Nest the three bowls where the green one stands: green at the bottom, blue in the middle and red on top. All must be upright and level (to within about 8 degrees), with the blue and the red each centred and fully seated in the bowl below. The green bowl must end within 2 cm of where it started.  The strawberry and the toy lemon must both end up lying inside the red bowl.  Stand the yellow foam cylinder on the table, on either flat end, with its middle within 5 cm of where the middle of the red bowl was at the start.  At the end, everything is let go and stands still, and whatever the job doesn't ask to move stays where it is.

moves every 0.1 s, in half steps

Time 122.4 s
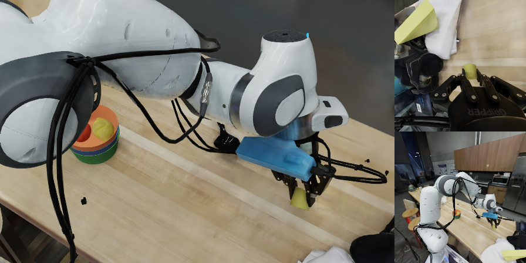C552 R550708367521593471429535561034e452585330

R405486474533564450490
R414486478533564450490
R420486479533564450490
R430484480535566450490
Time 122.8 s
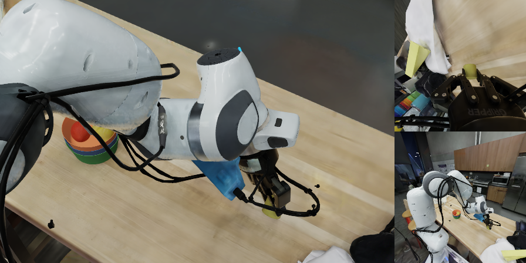C552 R537709363535590476462538584034e444579317

R438484481536566448490
R442484482534566448490
R442484484534566448490
R438486481532568446490
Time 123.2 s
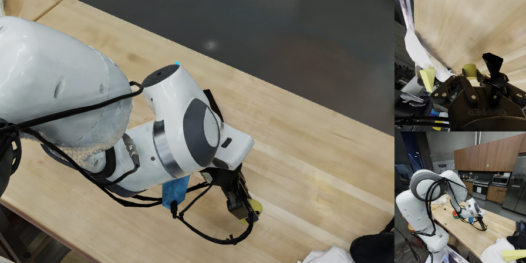C552 R525710361548585477499526597034e439577309

R437486473530568446490
R451486475525562449490
R463486477523554451490
R482488485518544458490
